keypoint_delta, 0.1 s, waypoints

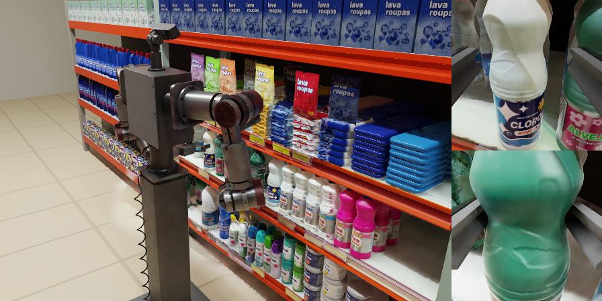R 154 719 1771, 44 10 89, 89 1 -45, 62. L -122 718 2072, 60 8 79, 80 -1 -61, 72. Camera 892, 0 34 94, 100 0 0

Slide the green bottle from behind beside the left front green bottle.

R501500500533500483461499520 L492503502501503502492502504
